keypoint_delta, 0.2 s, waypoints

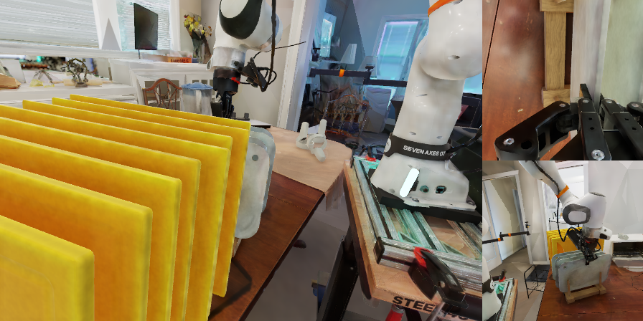R -45 204 639, -6 97 -25, -27 -26 -93, 6. Camera 420, 3 41 91, 100 -7 0

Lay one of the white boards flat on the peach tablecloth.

R503455512499499496502502508
